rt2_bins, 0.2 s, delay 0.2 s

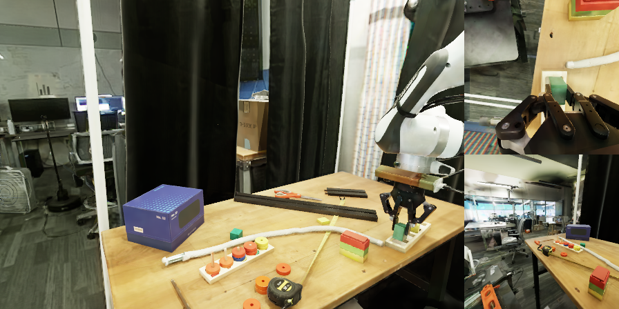R 307 -327 53, 1 15 -99, 100 -8 0, 25. Camera 129 478 448, 72 -66 -24, -68 -73 -3

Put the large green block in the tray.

0 128 126 124 128 128 128 255
